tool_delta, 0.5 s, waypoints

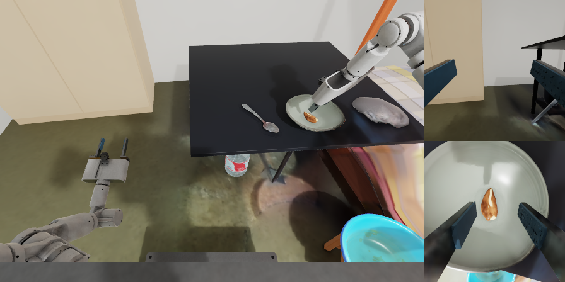R 392 465 589, 0 92 38, 86 -19 48, 54. L -425 659 583, 0 -23 97, 100 0 0, 94. Base. Camera 1282, 0 75 66, 100 0 0

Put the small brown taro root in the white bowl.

R509506474500500500499 L500500500500500500500 B500500500
